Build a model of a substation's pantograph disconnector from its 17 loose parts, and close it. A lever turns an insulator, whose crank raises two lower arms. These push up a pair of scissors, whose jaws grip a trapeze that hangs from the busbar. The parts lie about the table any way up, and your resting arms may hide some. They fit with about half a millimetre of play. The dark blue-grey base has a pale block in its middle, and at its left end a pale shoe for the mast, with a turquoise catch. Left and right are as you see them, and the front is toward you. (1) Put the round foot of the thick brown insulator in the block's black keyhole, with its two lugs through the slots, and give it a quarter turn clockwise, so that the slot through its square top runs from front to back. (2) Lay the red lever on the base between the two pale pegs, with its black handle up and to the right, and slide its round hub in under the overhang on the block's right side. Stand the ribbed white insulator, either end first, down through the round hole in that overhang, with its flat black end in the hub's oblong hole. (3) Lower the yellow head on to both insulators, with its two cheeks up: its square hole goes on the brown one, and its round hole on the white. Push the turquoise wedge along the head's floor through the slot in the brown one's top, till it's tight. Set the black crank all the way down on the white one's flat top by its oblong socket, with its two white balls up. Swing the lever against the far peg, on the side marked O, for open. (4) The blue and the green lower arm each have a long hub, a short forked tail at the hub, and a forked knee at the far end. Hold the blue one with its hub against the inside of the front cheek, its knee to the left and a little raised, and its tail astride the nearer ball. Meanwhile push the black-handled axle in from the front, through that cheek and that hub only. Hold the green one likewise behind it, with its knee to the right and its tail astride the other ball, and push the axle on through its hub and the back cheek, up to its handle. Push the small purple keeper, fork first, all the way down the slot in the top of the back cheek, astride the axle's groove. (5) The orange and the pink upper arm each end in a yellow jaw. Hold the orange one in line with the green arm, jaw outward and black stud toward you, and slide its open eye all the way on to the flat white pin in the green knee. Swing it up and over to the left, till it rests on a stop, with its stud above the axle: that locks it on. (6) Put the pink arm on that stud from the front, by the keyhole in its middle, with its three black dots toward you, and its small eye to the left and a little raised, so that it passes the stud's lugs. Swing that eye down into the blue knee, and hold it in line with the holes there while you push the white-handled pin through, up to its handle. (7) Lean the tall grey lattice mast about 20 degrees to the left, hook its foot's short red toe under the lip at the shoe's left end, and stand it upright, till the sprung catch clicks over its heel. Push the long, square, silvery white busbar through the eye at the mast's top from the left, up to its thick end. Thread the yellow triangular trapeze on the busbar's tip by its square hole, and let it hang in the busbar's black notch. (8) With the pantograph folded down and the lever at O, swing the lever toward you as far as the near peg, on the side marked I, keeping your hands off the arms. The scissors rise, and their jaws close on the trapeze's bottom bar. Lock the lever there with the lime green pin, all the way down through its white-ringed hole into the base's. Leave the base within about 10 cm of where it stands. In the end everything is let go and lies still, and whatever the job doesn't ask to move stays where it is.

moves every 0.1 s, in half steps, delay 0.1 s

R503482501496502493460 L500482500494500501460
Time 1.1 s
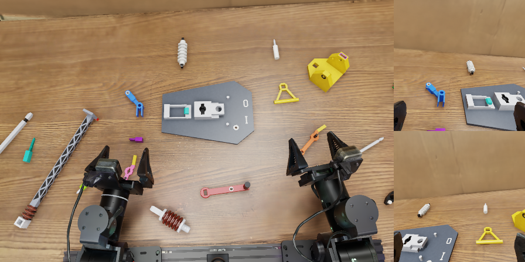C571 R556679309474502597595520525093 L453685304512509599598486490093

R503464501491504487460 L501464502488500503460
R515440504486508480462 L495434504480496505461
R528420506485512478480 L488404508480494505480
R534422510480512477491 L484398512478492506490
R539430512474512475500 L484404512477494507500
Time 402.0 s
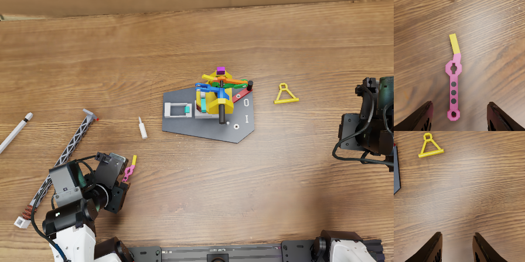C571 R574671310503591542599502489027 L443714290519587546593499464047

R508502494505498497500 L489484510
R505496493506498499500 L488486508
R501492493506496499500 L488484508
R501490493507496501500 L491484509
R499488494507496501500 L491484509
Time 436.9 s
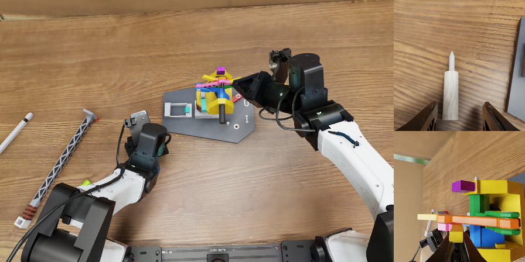C571 R515679341426547548554584500008 L455724326480570569595497531040

L491520491495498503500
L493516490495498503500
L493510490
L493510490
L494510492
L496510491
L496508491
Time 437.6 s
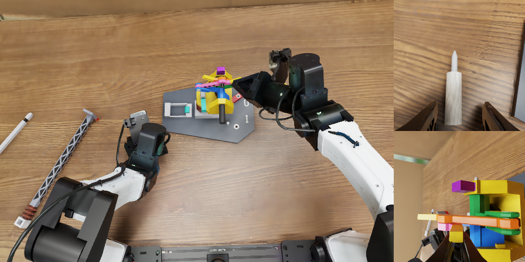C571 R515679341426547548554584500008 L454726326479570568595498531040

L496506491
L496506493
L496506493
L496506493
L496504493
L496504493
L496504493
L496504493
L497504495
hold
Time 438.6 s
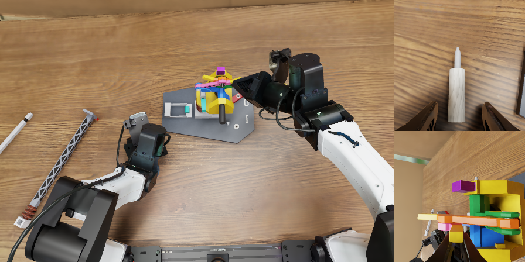C571 R515679341426547548554584500008 L454727326478571567595499532040

hold
hold
L500500500500500500461
L500500500500500500461
L503500501500502500485
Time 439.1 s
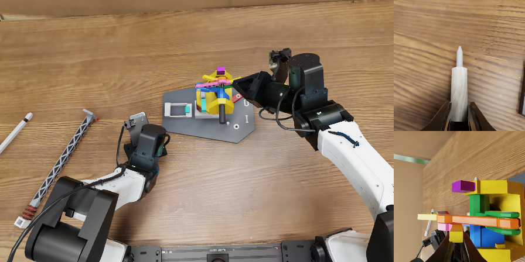C571 R515679341426547548554584500008 L454727325478571567595499532015

L503500501500502500488
L501500502500502500488
L501500502500502500488
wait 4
L504462509505500497490
L508426516513500494490
L523386515517504489490
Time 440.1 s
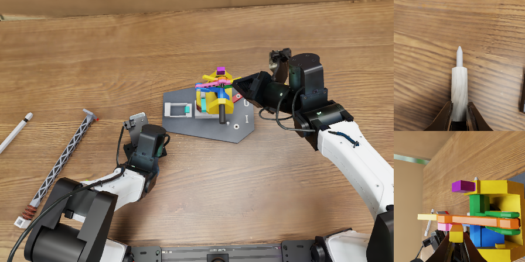C571 R515679341426547548554584500008 L453726324477572566595501532013

L542356522523506484490
L567352509521510483490
L586362494518514482490
L589386485514512482490
L580404485512510483490
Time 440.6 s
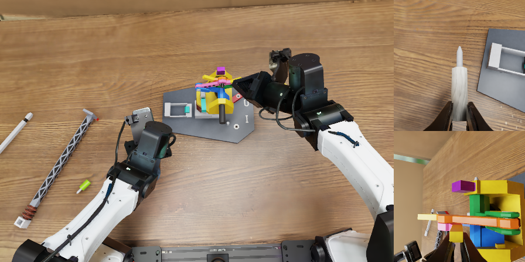C571 R515679341426547548554584500008 L464705319488572569598496521013

L575414485510508484490
L549430496512502488490
L553430499512502488490
L561432492508504489490
L576428487508510489490
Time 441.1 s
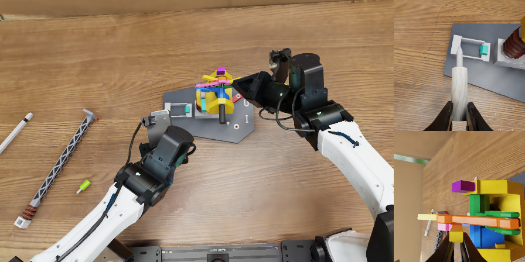C571 R515679341426547548554584500008 L475699315497573568599492513013

L582428500509512487490
L576436510507510488490
L569444513505510488490
L556454510505508488490
L537462520506504490490
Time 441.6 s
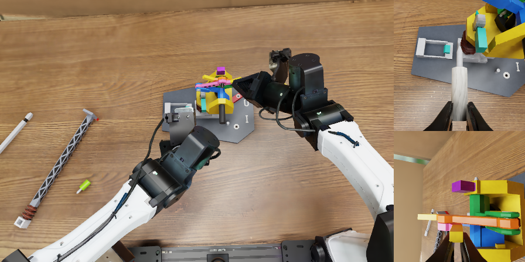C571 R515679341426547548554584500008 L490691314507573568599488503013

L521468530505502491490
L515468535505500493490
L513464536507500492490
L512464534507500492490
L511466532507500492490
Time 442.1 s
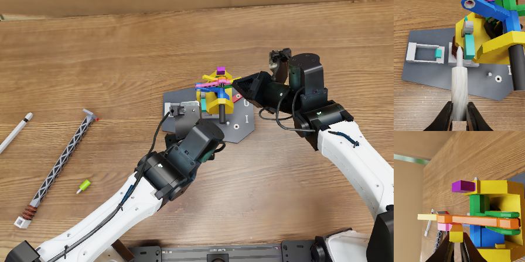C571 R515679341426547548554584500008 L492690318509573568599486501013

L510466530508500494490
L510468530508500494490
L510466529508500494490
L510466524506500495490
L509466518506500495490
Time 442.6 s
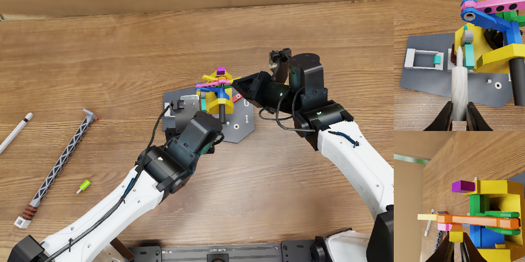C571 R515679341426547548554584500008 L492690321509573568599486501013

L510468515508500494490
L507470514506500495490
L507470514506500495490
L506470513506500495490
L507476510505500496490
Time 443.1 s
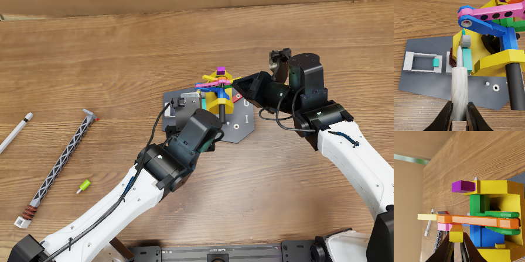C571 R515679341426547548554584500008 L493688322510572569599485501013

L504484507
L502490504
L500496500
hold
hold
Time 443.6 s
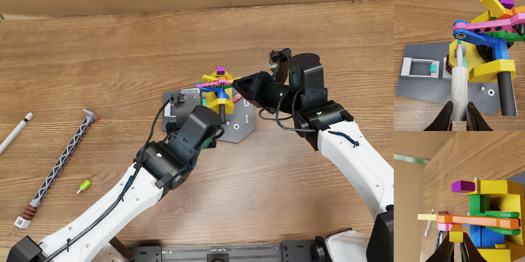C571 R515679341426547548554584500008 L494686323511570570599483501013

L505500502502498499490
L511500504503496501490
L507500510
L501500515503494501490
L498500514
L498498514
L499498512
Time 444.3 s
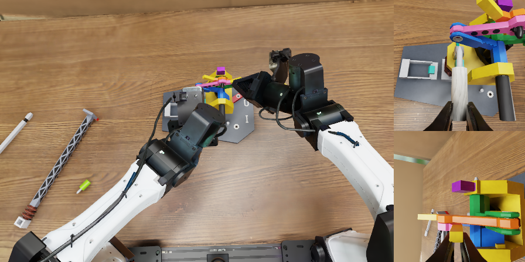C571 R515679341426547548554584500008 L495686324511571570599484501013

L497500513
L497500513
L497500513
L497500513
L499500512
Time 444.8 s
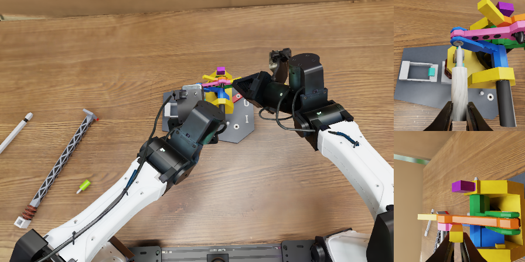C571 R515679341426547548554584500008 L494686325510570570599483502013

L500500513
L500500513
L499500516
L499500516
L501502511
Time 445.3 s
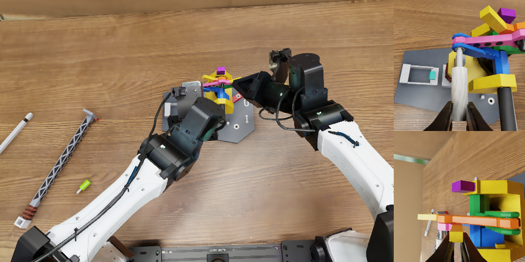C571 R515679341426547548554584500008 L494686327510570571599484503013

L502500508
L501500506
L501500506
L500500504
L500500504
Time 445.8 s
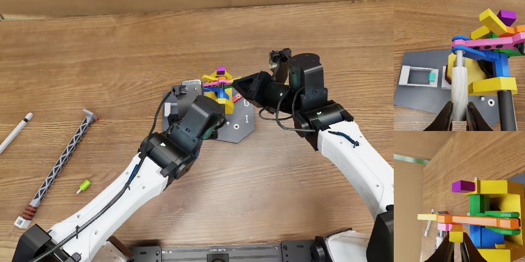C571 R515679341426547548554584500008 L494686328510570571599484502013

hold
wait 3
L499500503
L499500507
L500500509
L500498509
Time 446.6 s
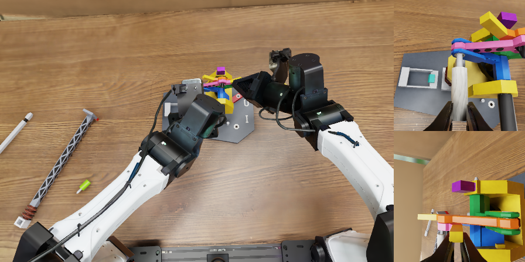C571 R515679341426547548554584500008 L494686329510570571599484503013

L500496509498502501490
L499496512
L500496513
L500496513500500500490
L500496509
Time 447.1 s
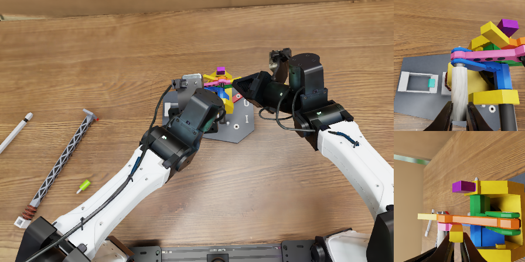C571 R515679341426547549554584500008 L494686332509570571599484503013

L502496504
L500496500
L500496500
hold
L500496500
hold
L500496500
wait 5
R499500498500500500514 L500498500502500499514
R497498499503498501514 L500498500500500500514
R515490490503498501510 L500480487502500499511
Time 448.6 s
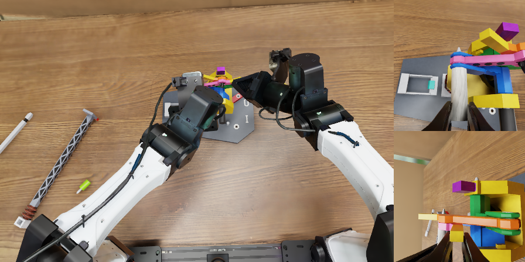C571 R515679341426547549554584500020 L494685333510570571599484503026

R531482482504498500500 L501466470503502496500
R551462473513498494500 L500450446501508497500
R573440471522500489500 L502432432503514496500
R573438471524500481500 L483452433500518500500
R567446474523500478500 L459480440495518504500
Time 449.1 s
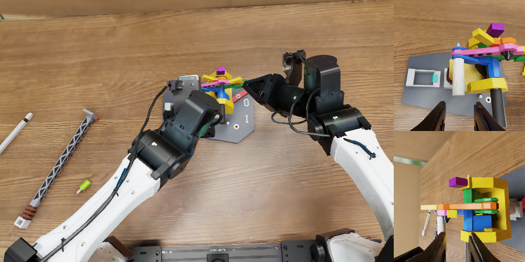C571 R523675337430550551558582499021 L492676325512570571599484499026

R562446481523498473500 L444512441489520510500
R551446495523500478500 L450536449486518512500
R557454494521502474500 L449548450485520510500
R565472484513502471500 L441552449485520510500
R574480477508504467500 L430552443485522510500
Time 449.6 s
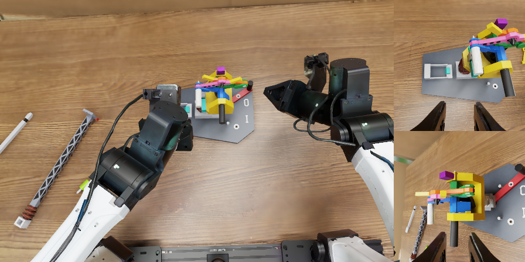C571 R534672331438559551569572500021 L481671317516570570599486492026

R574478479510504466500 L432550447487524509500
R574478479509502464500 L435552449487526509500
R574482479509502464500 L440554451487526509500
R571484481509502464500 L443556452487526509500
R570486479509502464500 L443556457487526506500
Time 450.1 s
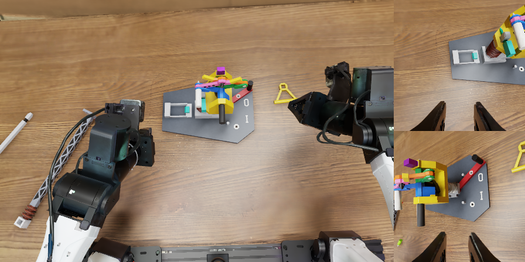C571 R548673323453574548582557494021 L463674310515572567599491488026

R570486479507502465500 L443556457487528506500
R551484491509500473500 L473550467488526503500
R549484491507500474500 L478550469489528501500
R553486485505502473500 L466554468488524499500
R562488481505502469500 L449562465487520500500
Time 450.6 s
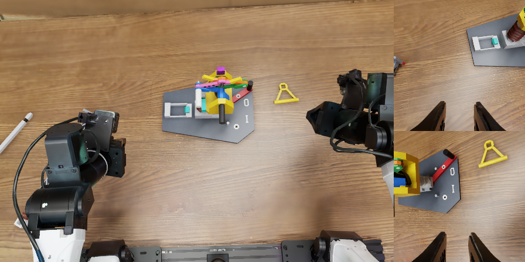C571 R558674317468583546591540492021 L446678305514576564599496484026

R548484490507502474500 L475552472489522496500
R548482490507502474500 L476548474489526496500
R553484485504502471500 L464546473491524495500
R561486479504504467500 L447544475493522499500
R548484488507502474500 L474530484499524498500
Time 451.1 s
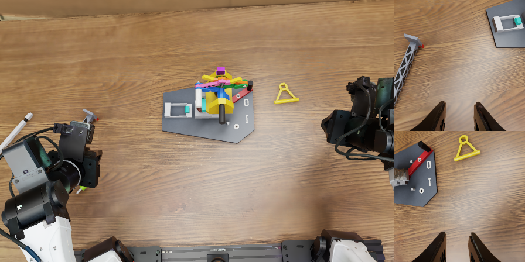C571 R565675313479587544596527491021 L433684300513579560598497482026

R546482489506502475500 L475524485502526499500
R548486488502504472500 L463522485502526499500
R551484486502504468500 L447528483500526500500
R543482492505504473500 L470520493503524501500
R529478495506502479500 L470520493504524500500
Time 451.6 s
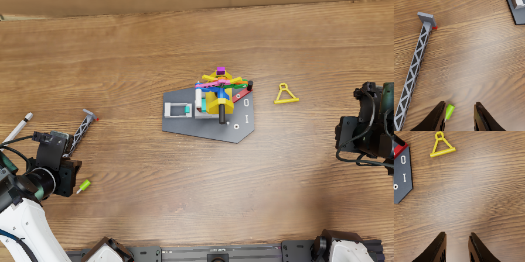C571 R572675310493590543599512490021 L421689296516583554597498475026

R519476497505500482500 L460520491504520498500
R511474499505498484500 L445530487501516497500
R507476501506498486500 L470524493503516496500
R505480502506498490500 L470524493503516496500
R506482499505500493500 L460528491502516495500
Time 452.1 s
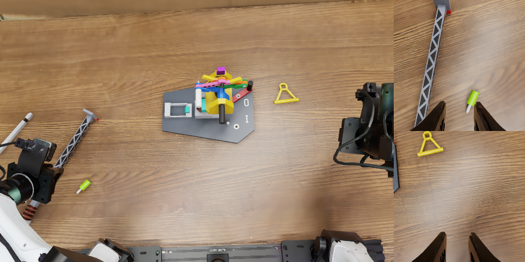C571 R575674309501590543599503490021 L409694293517584551595500468026

R504482500505500496500 L444538490499516494500
R503482501505498497500 L445546493498518496500
R503482501505498497500 L454544496499518498500
R503488501 L463542498500516500500
R502492499 L470538499500512500500
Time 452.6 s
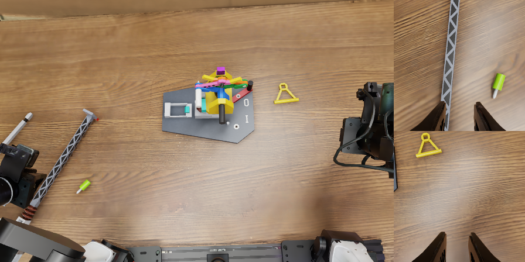C571 R575672309503590544600501490021 L395701291521585548592499461026

L482528500501510497500
R500500500 L498528505501508497500
L508530512503506496500
L515532513502504495500
R501502502 L525536510499502489500
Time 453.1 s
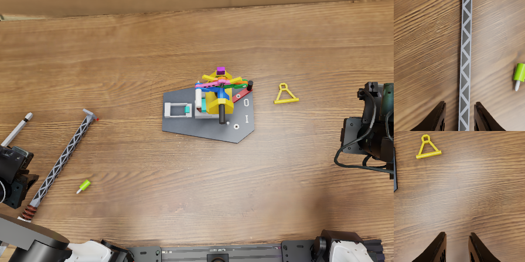C571 R575672309503590544600501491021 L389704292518586548590505458026

L533540508497504486500
L537542507497502484500
L538544506497502484500
L538542504497502484500
L538538501497500484500
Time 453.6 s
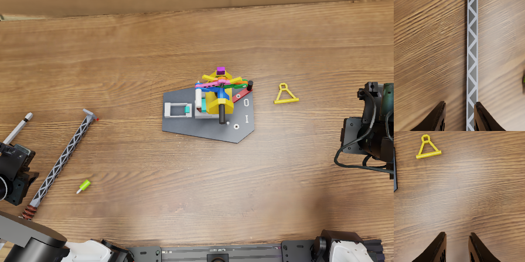C571 R575672309503590544600501491021 L388706294517586548589507456026

L536532500497500484500
L537530498497500484500
L535528498497500484500
L535528498497500484500
L535528498497500484500
L529522499498500487500
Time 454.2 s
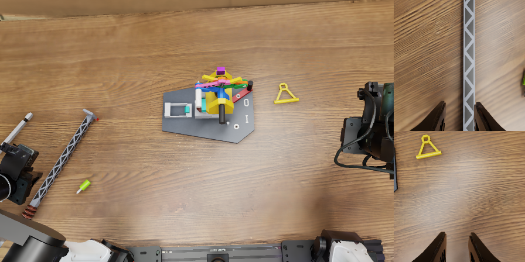C571 R575671309503590544600501491021 L391709294520586546589503455026

L516510501500500491500
L508502503
L504500505
L504498503
hold
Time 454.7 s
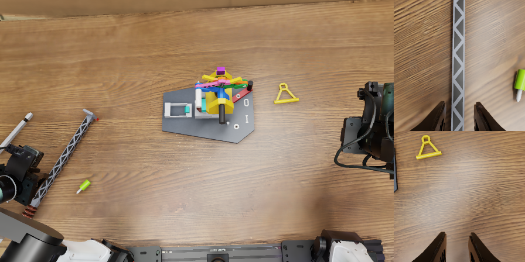C571 R575671309503589545600501491021 L393711294523586546590500456026

hold
hold
hold
L508518507497498499517
L515538517496498495517
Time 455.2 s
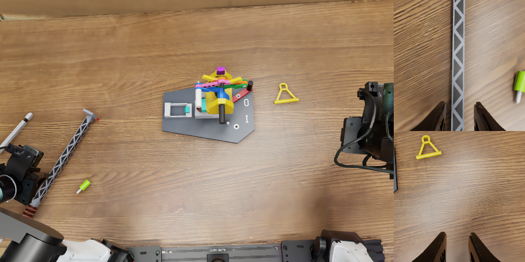C571 R575671309503589545600501491021 L393711294523585547590500456030

L517544521496498495508
L511542517496498497500
L505534515
L504532513
L506530513
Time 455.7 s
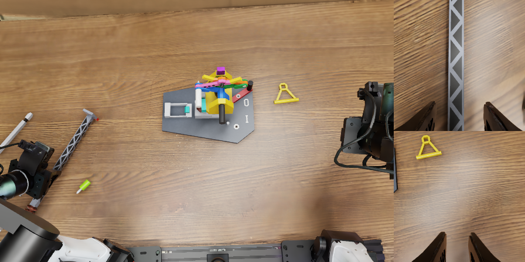C571 R575671309503589545600501491021 L395719299525585546589499455042

L503526510
L502522508
L499514503
L499514503
L498514505498498505500
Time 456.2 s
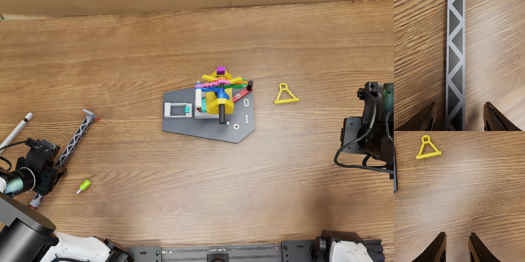C571 R575672309503590544600501491021 L397723301525585546589498455042

L497518508
L498518505
L496514502
L496510497
L494506496
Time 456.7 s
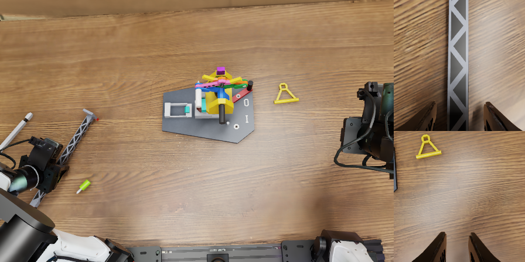C571 R575672309503590544600501491021 L397725303525585547589499455042

L494506496
L494506496
L494506496
L496504495
L498504496
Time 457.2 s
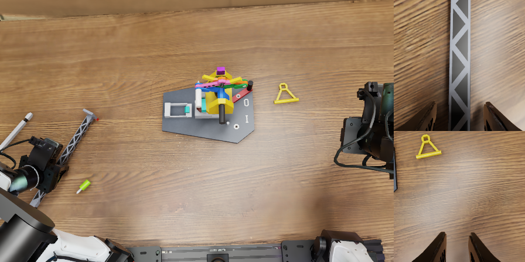C571 R575672309503590544600501491021 L397726303524586546590499456042

L499502498
hold
hold
hold
L498498501503502501460
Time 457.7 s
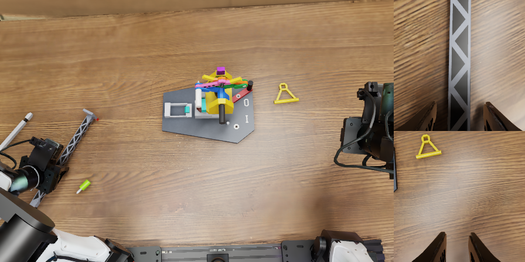C571 R575672309503590544600501491021 L397726303523586545590499456042

L498498501503502501460
L498498501503502501483
L500498500502500499485
L500498500502500499485
L500498500502500499485
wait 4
R496498497504494498527 L492470506502498504490
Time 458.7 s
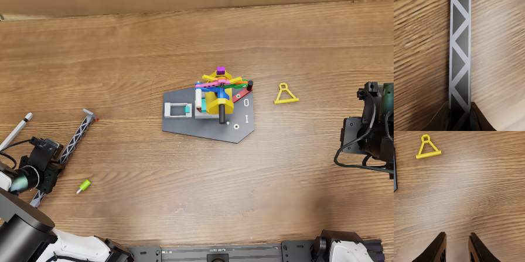C571 R575672309503590544600501491021 L396726303523586545590499456016

R493496495506486495527 L483442511504496507490
R492494493508484494513 L476432514504496509490
R485492487512480492500 L479410530503494512490
R479494484514476488500 L493400541500492509490
R476496483513478489500 L504406540498492505490
